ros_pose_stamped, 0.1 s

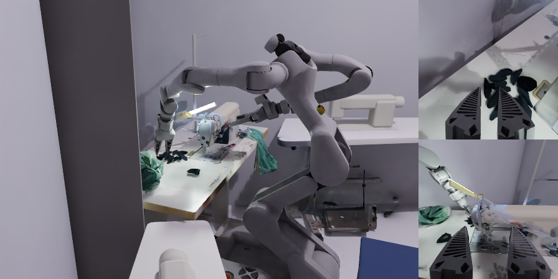R 282 -259 210, 93 1 -37, 2 -100 1, 119. L 637 -87 44, 30 -27 -92, -68 -73 0, 49. Camera -327 1667 840, 34 -87 -34, -93 -37 0
right_pose: {position: {x: 0.2824, y: -0.2593, z: 0.2098}, orientation: {x: -0.829, y: -0.008, z: -0.559, w: 0.002}}
right_gripper: {position: 0.1189}
left_pose: {position: {x: 0.6375, y: -0.0870, z: 0.0442}, orientation: {x: 0.911, y: -0.358, z: 0.192, w: 0.075}}
left_gripper: {position: 0.0491}

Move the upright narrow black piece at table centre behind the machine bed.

left_pose: {position: {x: 0.6261, y: -0.0531, z: 0.0824}, orientation: {x: 0.912, y: -0.355, z: 0.193, w: 0.075}}
left_gripper: {position: 0.0496}
